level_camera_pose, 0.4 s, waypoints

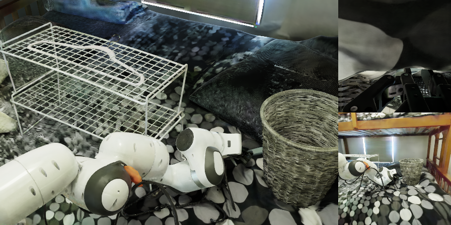R 276 961 988, 67 59 44, -50 -8 86, 23. Camera 968, 0 62 79, 100 0 0
R569740497567559544450492586023

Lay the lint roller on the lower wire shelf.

R560736490562566543446496584000
